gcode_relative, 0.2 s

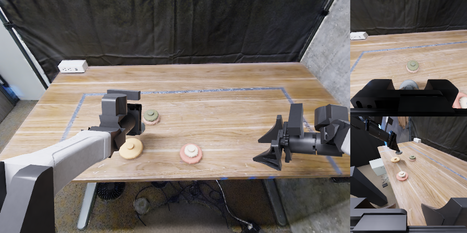R 327 -223 121, 44 76 -48, 87 -50 0, 74. L 457 183 109, 84 -12 -53, -14 -99 -1, 23. Camera 15 49 626, 68 -2 -73, -4 -100 -1

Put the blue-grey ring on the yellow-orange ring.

T2 G91 G1 X-26.0 Y9.2 Z-4.8 A0.2 B0.3 C0.7 S0.0
